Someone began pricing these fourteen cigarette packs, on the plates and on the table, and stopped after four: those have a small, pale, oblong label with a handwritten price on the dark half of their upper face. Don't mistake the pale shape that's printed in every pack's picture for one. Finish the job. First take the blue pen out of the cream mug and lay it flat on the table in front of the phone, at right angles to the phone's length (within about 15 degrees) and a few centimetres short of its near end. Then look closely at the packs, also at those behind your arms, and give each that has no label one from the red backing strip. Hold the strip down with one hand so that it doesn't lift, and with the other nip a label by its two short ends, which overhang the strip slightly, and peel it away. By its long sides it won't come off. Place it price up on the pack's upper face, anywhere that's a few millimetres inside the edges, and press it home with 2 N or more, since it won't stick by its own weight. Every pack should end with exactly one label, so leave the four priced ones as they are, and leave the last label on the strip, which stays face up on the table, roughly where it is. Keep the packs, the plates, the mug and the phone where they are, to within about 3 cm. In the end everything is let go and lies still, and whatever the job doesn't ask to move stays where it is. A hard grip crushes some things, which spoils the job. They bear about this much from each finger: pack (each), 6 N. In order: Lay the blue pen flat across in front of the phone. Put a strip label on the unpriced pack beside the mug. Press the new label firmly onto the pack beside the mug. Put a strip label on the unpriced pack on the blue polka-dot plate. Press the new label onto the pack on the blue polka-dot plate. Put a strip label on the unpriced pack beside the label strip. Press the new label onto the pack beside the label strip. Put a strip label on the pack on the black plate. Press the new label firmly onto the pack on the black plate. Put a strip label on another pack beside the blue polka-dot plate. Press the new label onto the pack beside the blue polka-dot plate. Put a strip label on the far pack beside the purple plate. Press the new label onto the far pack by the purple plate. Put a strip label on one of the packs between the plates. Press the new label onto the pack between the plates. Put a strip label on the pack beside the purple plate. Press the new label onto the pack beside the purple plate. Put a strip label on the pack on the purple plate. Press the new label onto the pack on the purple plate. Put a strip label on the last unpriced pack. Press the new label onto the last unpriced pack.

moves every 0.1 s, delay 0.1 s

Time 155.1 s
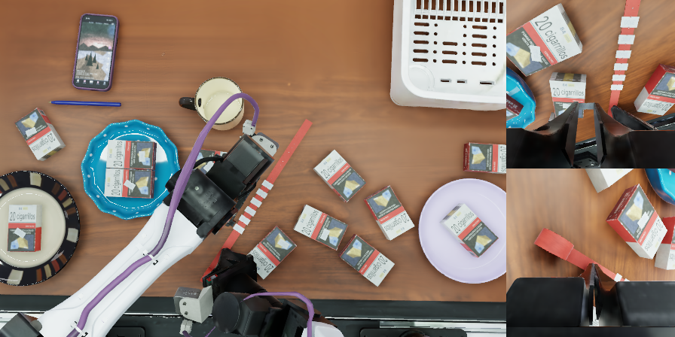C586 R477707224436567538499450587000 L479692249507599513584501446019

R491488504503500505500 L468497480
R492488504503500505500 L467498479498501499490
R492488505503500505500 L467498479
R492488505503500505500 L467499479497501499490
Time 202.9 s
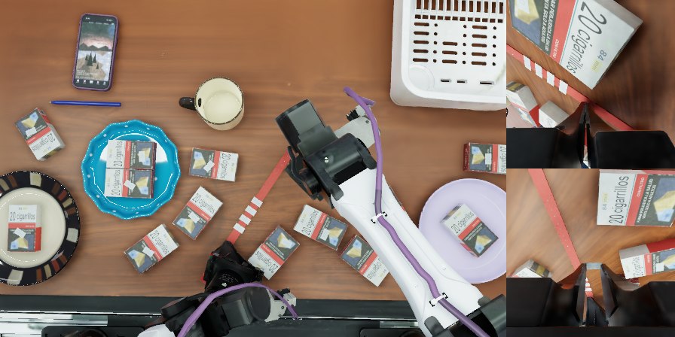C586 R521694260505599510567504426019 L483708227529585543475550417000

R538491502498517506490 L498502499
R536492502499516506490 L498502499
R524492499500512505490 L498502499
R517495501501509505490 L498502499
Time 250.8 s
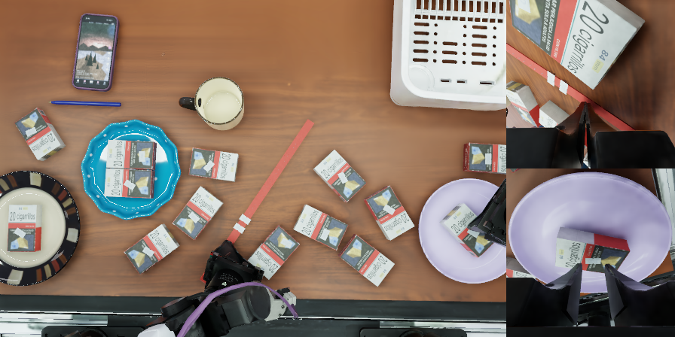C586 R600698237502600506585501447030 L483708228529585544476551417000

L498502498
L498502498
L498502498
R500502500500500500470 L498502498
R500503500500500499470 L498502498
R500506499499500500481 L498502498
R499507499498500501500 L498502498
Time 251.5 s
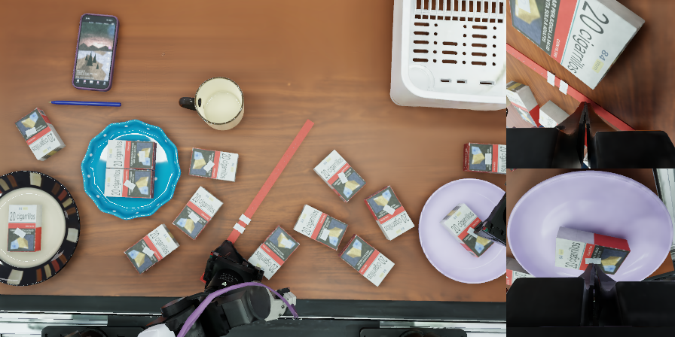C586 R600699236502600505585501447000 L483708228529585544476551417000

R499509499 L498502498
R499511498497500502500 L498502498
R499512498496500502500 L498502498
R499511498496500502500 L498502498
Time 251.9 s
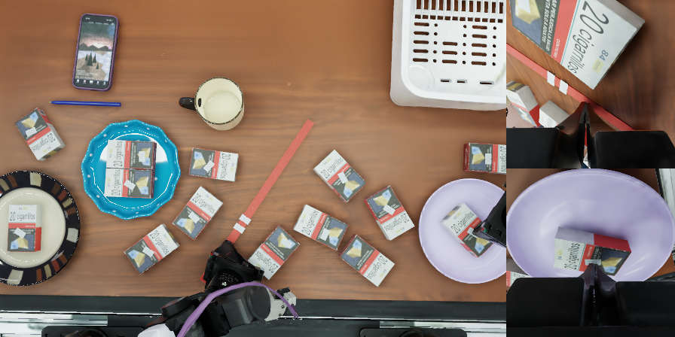C586 R600700236502600504585501447000 L483708228529585544476551417000

R499509499497500502500 L498502498
R500506500 L498502498
R500505500 L498502498
R500505500 L498502498
R500505500 L498502498
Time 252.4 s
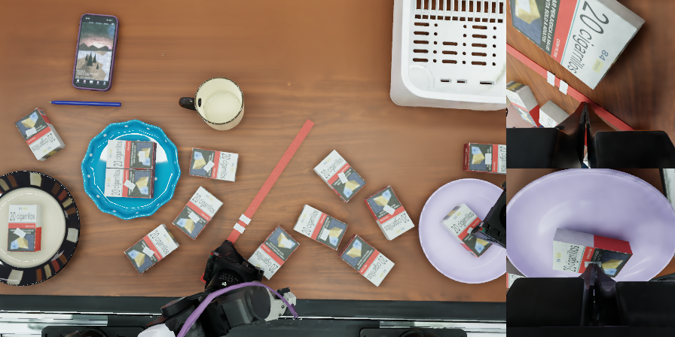C586 R600701236501600503584501446000 L483708228529585544476551417000

R500505500 L498502498
R500503501 L498502498
R501501501 L498502498
L498502498
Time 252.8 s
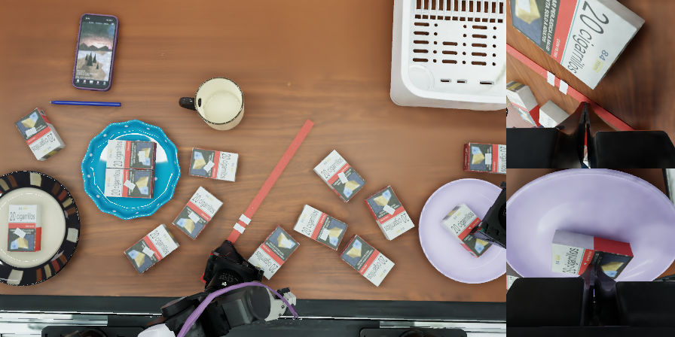C586 R599702236500600502584501446000 L483708228529585544476551417000

L498502498
L498502498
L498502498
L498502498
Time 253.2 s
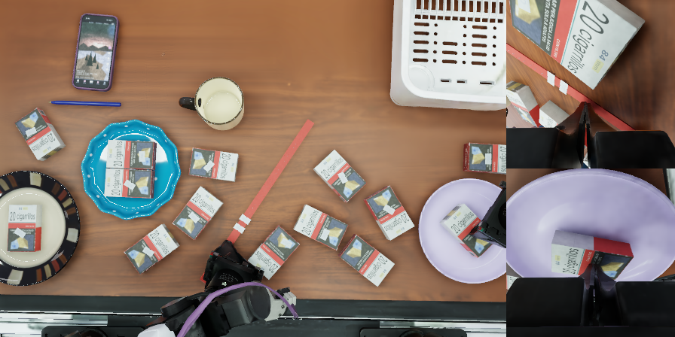C586 R599702236500600501584501446000 L483708228529585544476551417000

R502491504504500497500 L498502498
R504481507508500495500 L498502498
R504468507509500494500 L498502498
R504457508510500494500 L498502498
R498456507508500495500 L498502498
R491459504506500497500 L498502498
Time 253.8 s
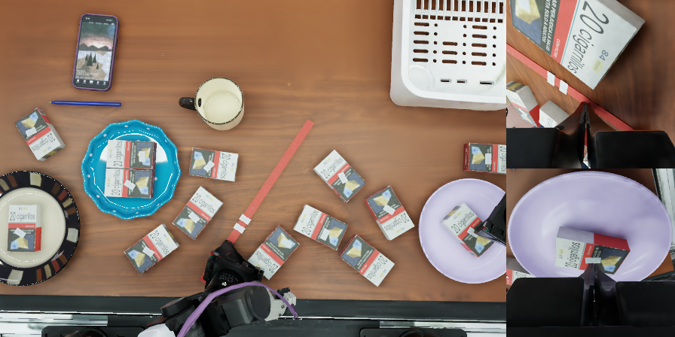C586 R601695238504600508585501447000 L483708228529585544476551417000

R475472499503500499500 L498502498
R461481497 L498502498
R451485499 L498502498
R448490497502501500500 L498502498
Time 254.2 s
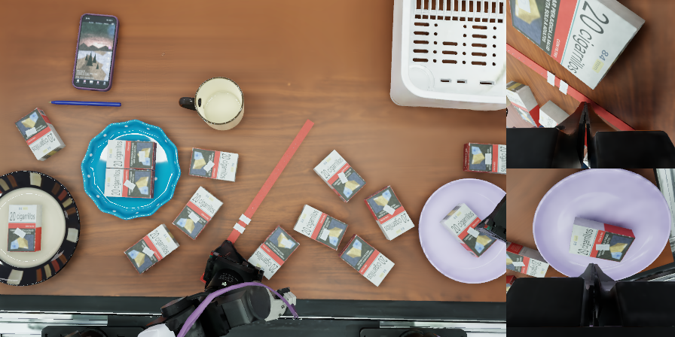C586 R593690240504599511586502448000 L483708228529585544476551417000

R450493494501503500500 L498502498
R452494493501505499500 L498502498
R454493495502505499500 L498502498
R454494495502505499500 L498502498
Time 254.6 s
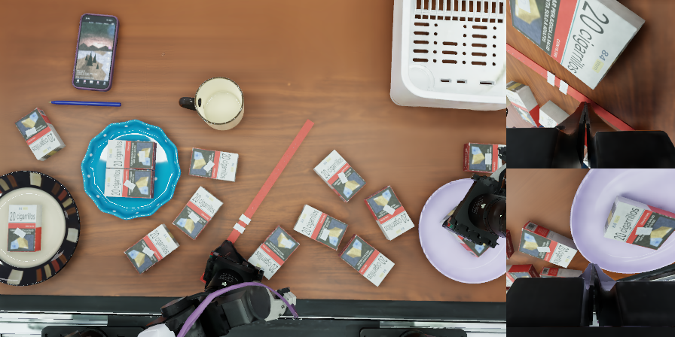C586 R578689241503599512586504450000 L483708228529585544476551417000

R455494494502505499500 L498502498
R456494494502505499500 L498502498
R456494494502506499500 L498502498
R457494494502506498500 L498502498
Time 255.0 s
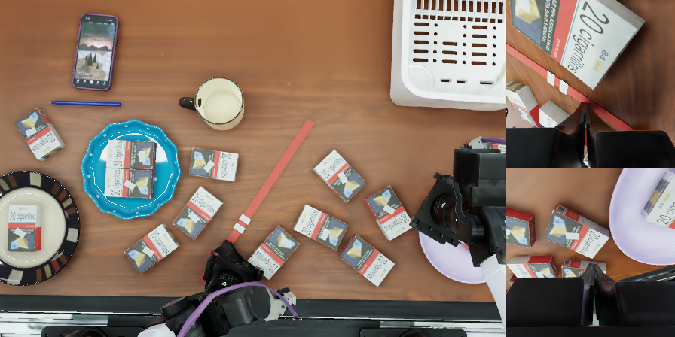C586 R563689241502599512586505450000 L483708228529585544476551417000

R457494495502506498500 L498502498
R458494496502506498500 L498502498
R458494498502506499500 L498502498
R458494501502506499500 L498502498
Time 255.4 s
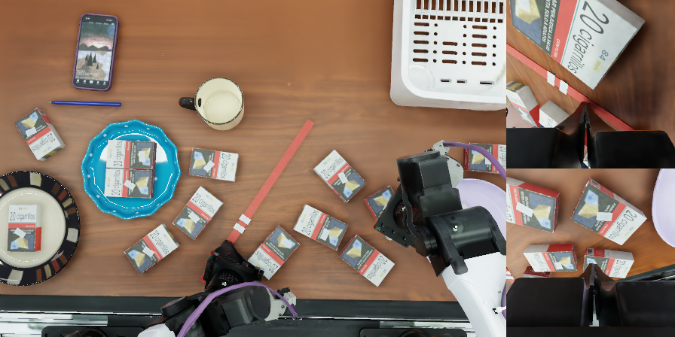C586 R549689240502599513586505449000 L483708228529585544476551417000

R457494503502506499500 L498502498
R457493503503505498500 L498502498
R458493502503505498500 L498502498
R458493502503505498500 L498502498
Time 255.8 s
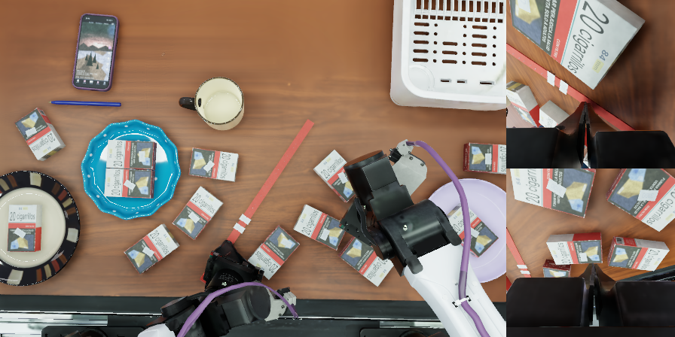C586 R535690240502599513586505449000 L483708228529585544476551417000

R459494501503505498500 L498502498
R459494501503505498500 L498502498
R459495501503504498500 L498502498
R459495501503504498500 L498502498
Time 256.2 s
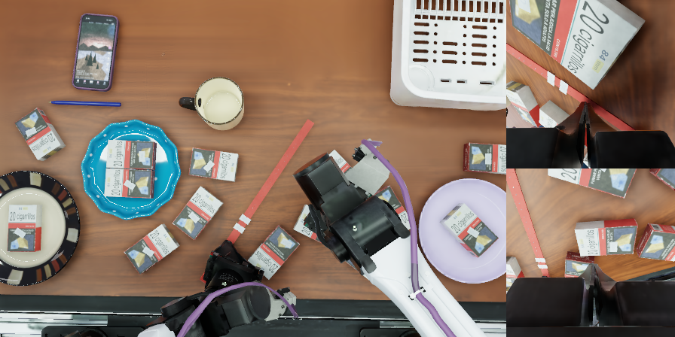C586 R522690241502599514585506448000 L483708228529585544476551417000

R459496501503504498500 L498502498
R459497500503504498500 L498502498
R459499500503504498500 L498502498
R460500500503504498500 L498502498
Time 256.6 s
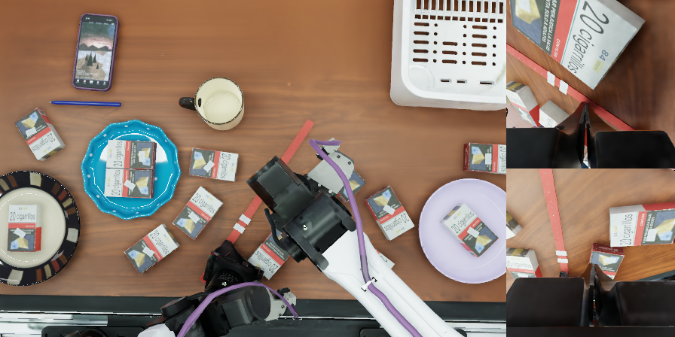C586 R506691242502599515584506447000 L483708228529585544476551417000

R463504500503503498500 L498502498
R468505499503503498500 L498502498
R476504499503503498500 L498502498
R481504499503502498500 L498502498
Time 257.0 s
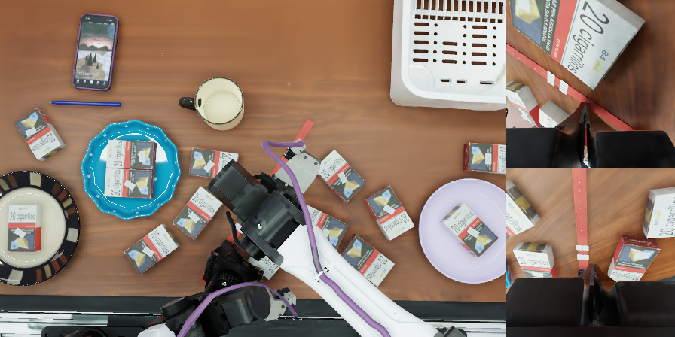C586 R495695242503599515584506446000 L483708228529585544476551417000

R484502501504502499500 L498502498
R486502501504501499500 L498502498
R488500501504501500500 L498502498
R490499501504501500500 L498502498
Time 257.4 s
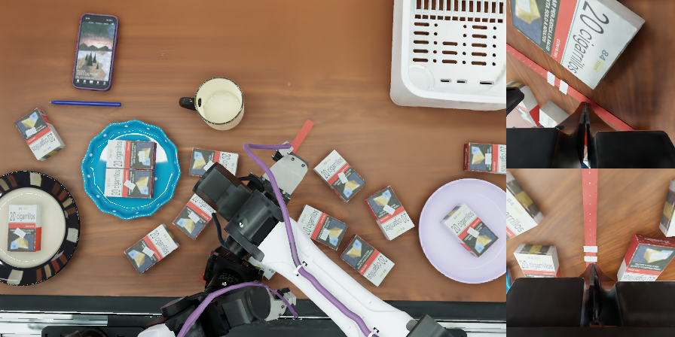C586 R492699242504599514583505445000 L483708228529585544476551417000

R491498501504500500500 L498502498
R492499501504500500500 L498502498
R493498501504500500500 L498502498
R494499500504500500500 L498502498
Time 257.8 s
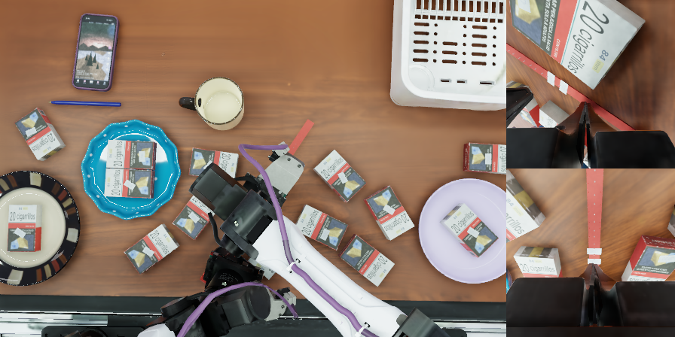C586 R490701242504599514583505444000 L483708228529585544476551417000

R495500500504500499500 L498502498
R496500499504500499500 L498502498
R498500498503500498500 L498502498
R499498498503499498500 L498502498
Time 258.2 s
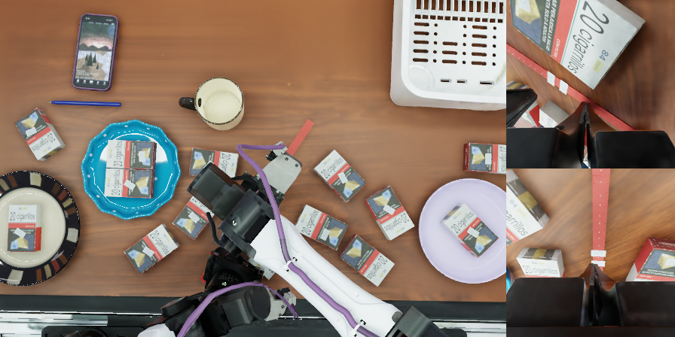C586 R489702243503599515583506444000 L483708228529585544476551417000

R500496497503499498500 L498502498
R500496497503499498500 L498502498
R500496497503499498500 L498502498
R500496497 L498502498
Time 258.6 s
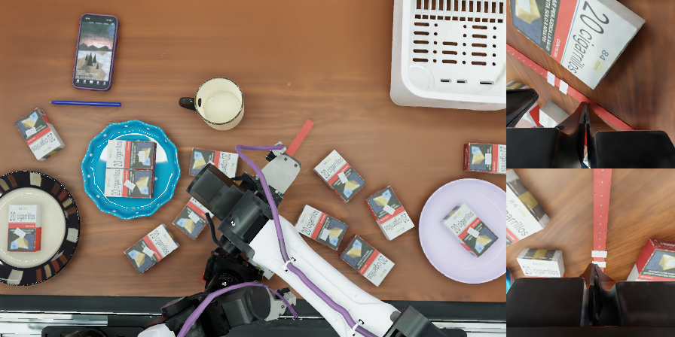C586 R489702243503599516583506444000 L483708228529585544476551417000

R501496499 L498502498
R502496500 L498502498
R503496500 L498502498
R502496500 L498502498
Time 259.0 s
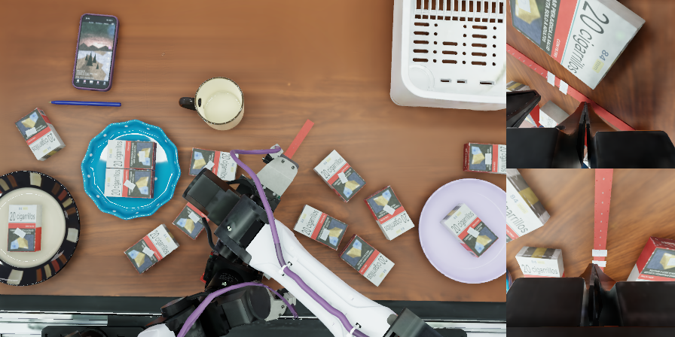C586 R489702243504598518583506445000 L483708228529585544476551417000

R502496499 L498502498
R501497499 L498502498
R501497499 L498502498
R500497500 L498502498
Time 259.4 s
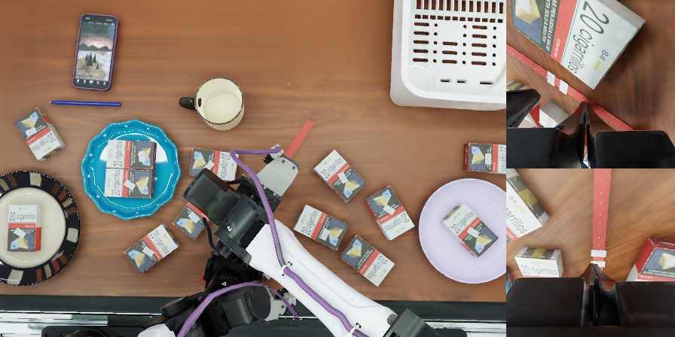C586 R489702242505598518583506445000 L483708228529585544476551417000

R500497500 L498502498
R500497500 L498502498
R500497500 L498502498
R500498500 L498502498
L498502498
L498502498
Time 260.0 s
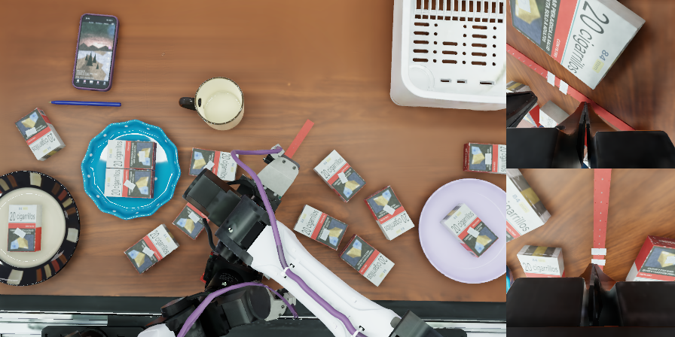C586 R489701242504598518583507445000 L483708228529585544476551417000

L498502498
L498502498
L498502498
R501506500499501500535 L498502498
R502512500499501499535 L498502498
R501511500499501499529 L498502498
R499513501499501499500 L498502498
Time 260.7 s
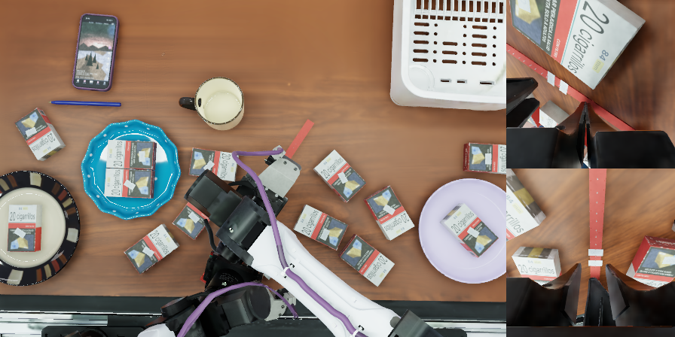C586 R490702241506598517583505445034 L483708228529585544476551417000

R498514502499501499500 L498502498
R499517501498500498500 L498502498
R499518501 L498502498
R500520500497500497500 L498502498
R501522499497500497500 L498502498
R501522499497500497500 L498502498
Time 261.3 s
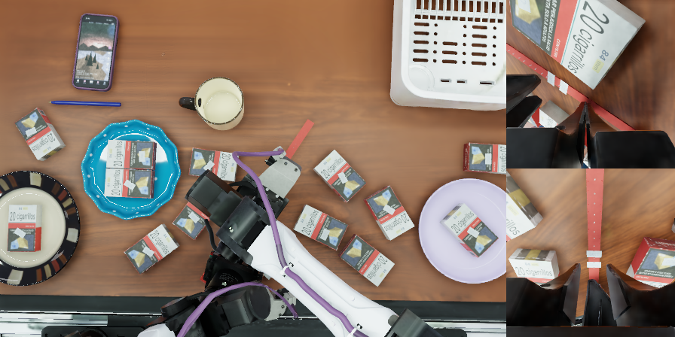C586 R490703241506598517583504444034 L483708228529585544476551417000

R501521500497500497500 L498502498
R500520500497500497500 L498502498
R500520500497500497500 L498502498
R500518500497500498500 L498502498
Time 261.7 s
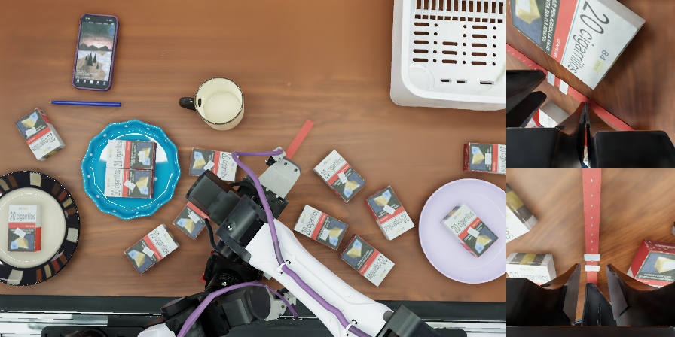C586 R491705241508598516583502444034 L483708228529585544476551417000

R500516501 L498502498
R499515501 L498502498
R499515501 L498502498
R499514501 L498502498
R500515501 L498502498
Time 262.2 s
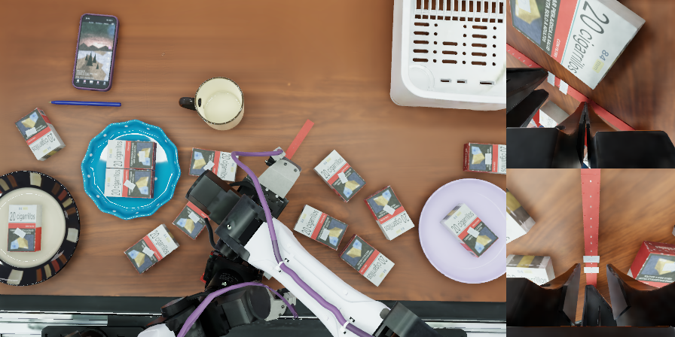C586 R491706241508598515583502444034 L483708228529585544476551417000

R500513500 L498502498
R499508501 L498502498
R499502501 L498502498
L498502498
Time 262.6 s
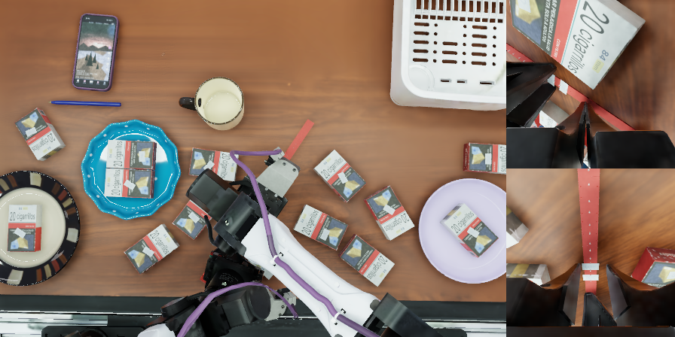C586 R491709241509599514583500444034 L483708228529585544476551417000

L498502498
L498502498
L498502498
R499501501501500500475 L498502498
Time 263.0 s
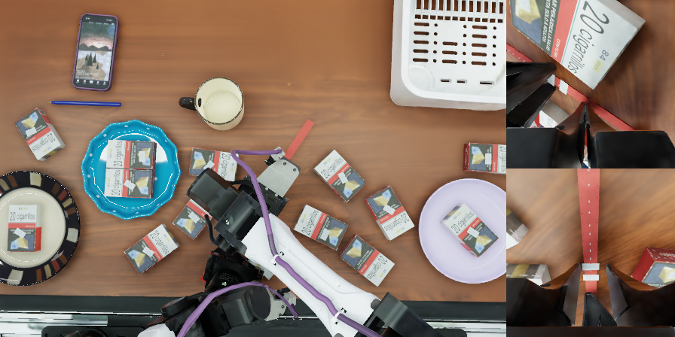C586 R491709241509599513583500444034 L483708228529585544476551417000

R499501501501500500475 L498502498
R499501501501500500482 L498502498
R500501500500500499491 L498502498
R500498501501500500491 L498502498
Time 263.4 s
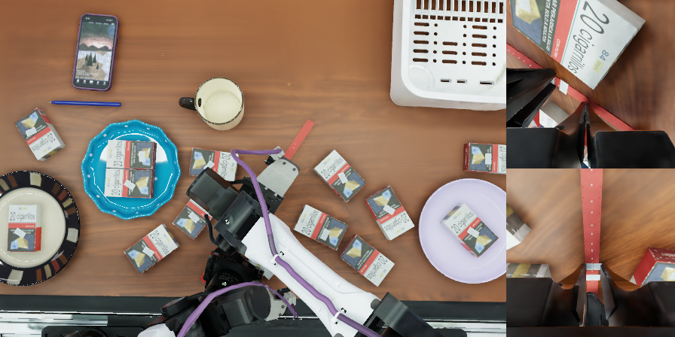C586 R491709241509599514583501444019 L483708228529585544476551417000

R500496501501500500491 L498502498
R500493503502500501490 L498502498
R500490505 L498502498
R500487507503500502490 L498502498
R500484508503500503490 L498502498
R500480510504500504490 L498502498
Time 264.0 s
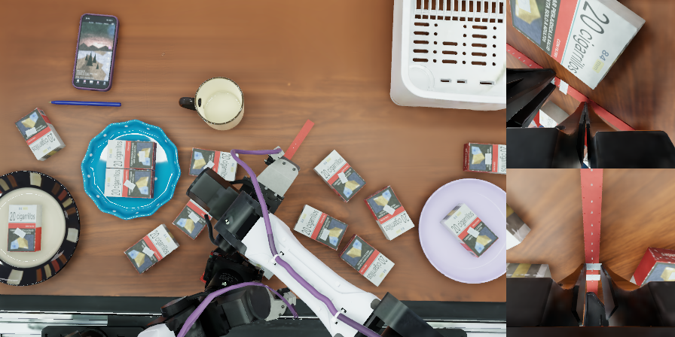C586 R491709241508599514583501444019 L483708228529585544476551417000

R500475511505500504490 L498502498
R500470510505500504490 L498502498
R500464510505500504490 L498502498
R500464510505500504490 L498502498
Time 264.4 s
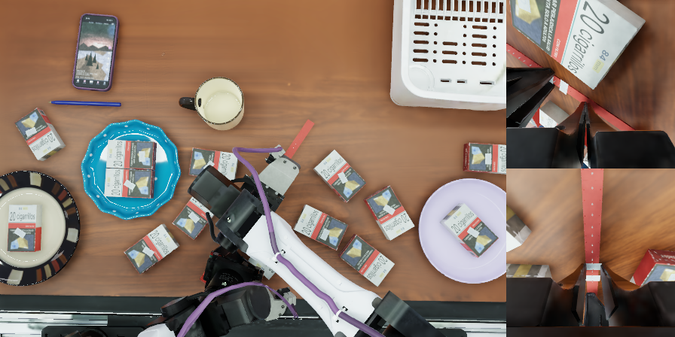C586 R491708242508599513583501444019 L483708228529585544476551417000

R500465509505500504490 L498502498
R500469506505500503490 L498502498
R500472503504500503490 L498502498
R499473503504500503490 L498502498
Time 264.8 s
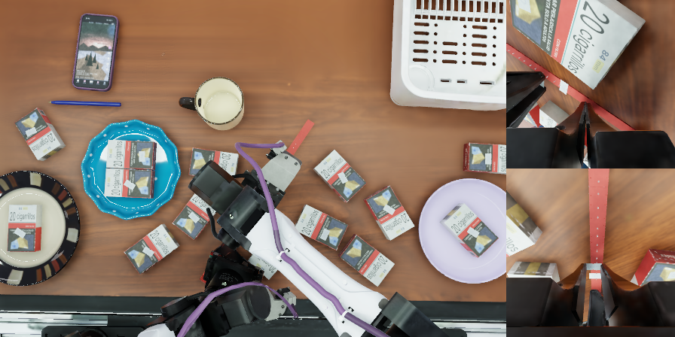C586 R491706244506599514583503444019 L483708228529585544476551417000

R499473503504500503490 L498502498
R499475503504500503490 L498502498
R499481503503500502490 L498502498
R501492502 L498502498
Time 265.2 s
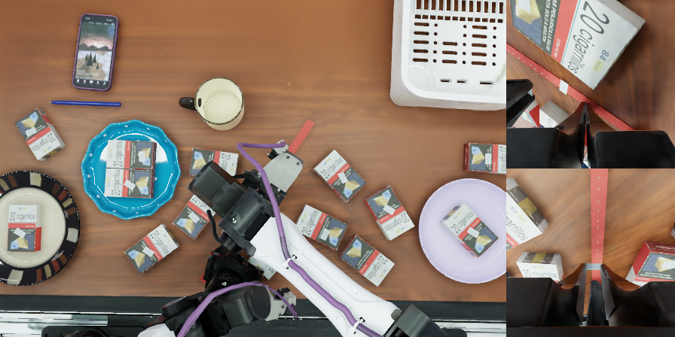C586 R490699244503598517582507444019 L483708228529585544476551417000

R502501500 L498502498
R503506499 L498502498
R502506499 L498502498
R501506499 L498502498
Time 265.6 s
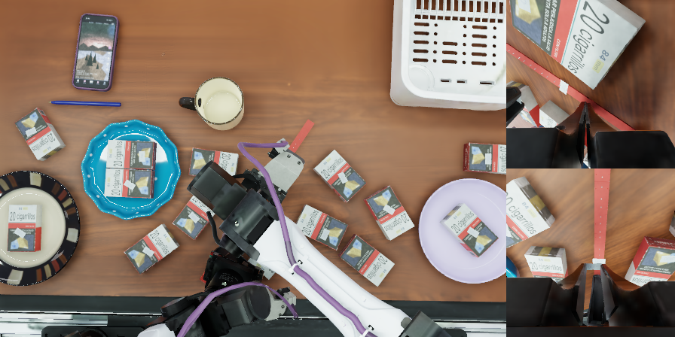C586 R490698244503598518582507444019 L483708228529585544476551417000

R501506499 L498502498
R501506499 L498502498
R501506499 L498502498
R501505499 L498501498
R501505499 L498502498
R501505499 L498502498
R504498498 L503495503501499498500
R507490497 L509488508504499496500
R518484493 L508488508504499496500
R529478489499499500490 L508488507504499496500
R539476487499499501490 L509488507504499496500
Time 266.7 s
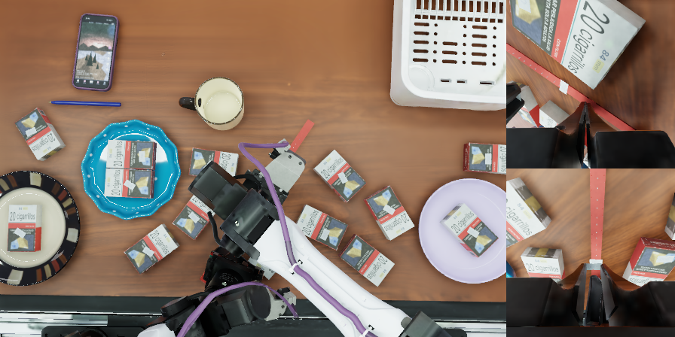C586 R494699243506599516583504444019 L483708228529585543476550417000

R541473487500499504490 L509488507504499496500
R539477487500499505490 L509489507503499496500
R538484485499498505490 L509489507503499496500
R535489485499497506490 L509489506503499496500
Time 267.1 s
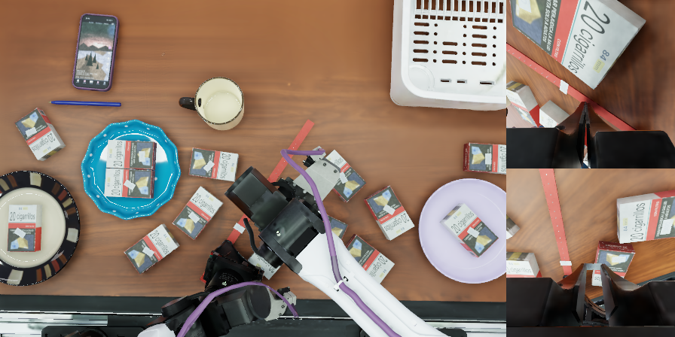C586 R509694239508599515582502443019 L483708228529585544476550417000

R533490485499497507490 L509490505503500496500
R532490486499497508490 L508491504503500496500
R530489487500497508490 L506492503503500497500
R530491487500497508490 L505493503503500497500
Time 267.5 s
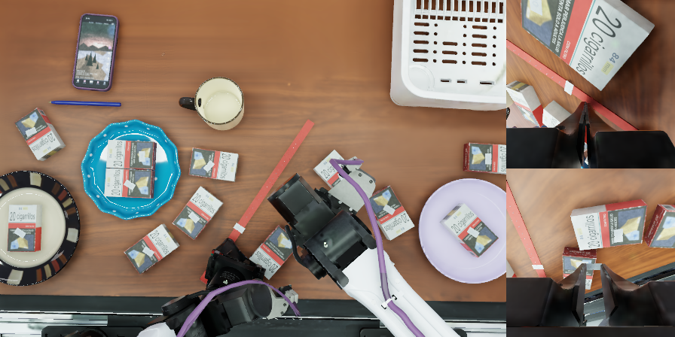C586 R523693234506599513583502444019 L484707229529585544477551417000

R531492486499496507490 L504493502503500498500
R531493485499496507490 L504494502502500498500
R532494485499496507490 L503495502
R532496484499496507490 L502496501
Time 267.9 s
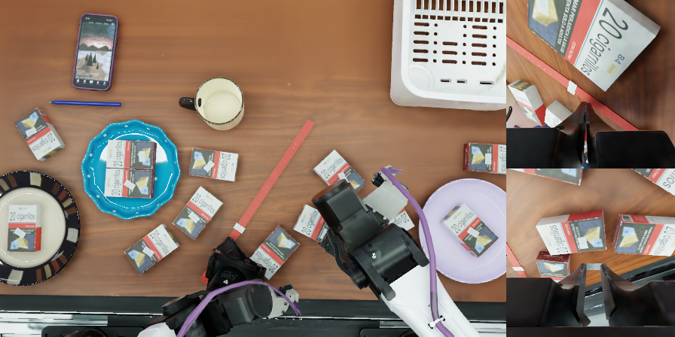C586 R535693230504599511583503444019 L484706230530584546478553418000

R532498484499496507490 L502497501
R526502487499495506490 L500498500
R521506488499495506490
R511509492500495505490
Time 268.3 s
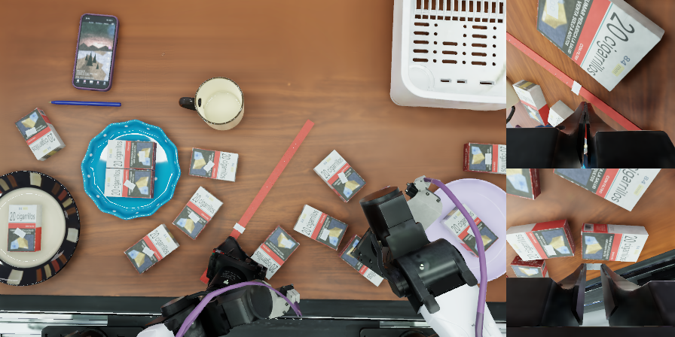C586 R547694226503600509583503444019 L485705230531583546479553418000

R504509496501495506490
R497508501502496506490 L498494496499501499500
R493507504503497506490 L497487493498501497500
R492504505503498506490 L497487493498501497500
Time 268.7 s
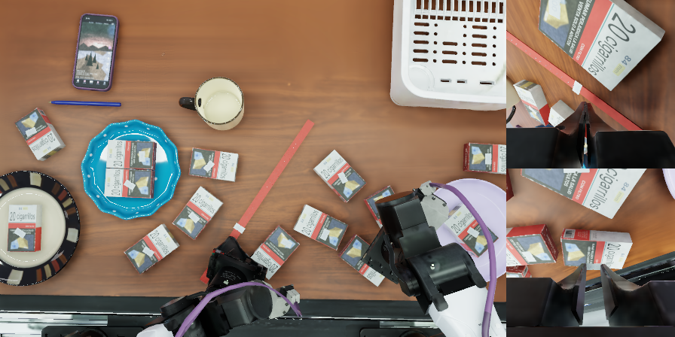C586 R550698224502600507584502446019 L485703230533582547480554419000

R492505503501499505490 L496488493497501499500
R493505501499500504490 L495494492496501502500
R494506499498500503490 L494497492495501503500
R494506498497500503490 L496497493495501503500
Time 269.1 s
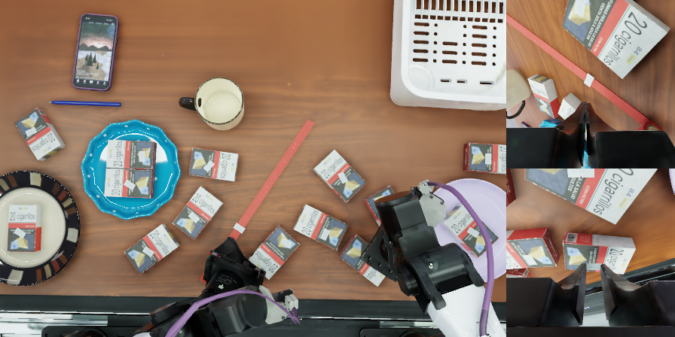C586 R549700224502600508585503447019 L485698230535581548481556419000

R494504498498500503490 L497496493496501502500
R494503499498500503490 L498497493496501502500
R494503499498500503490 L497497493496501502500
R494504498498500503490 L497497493496501501500
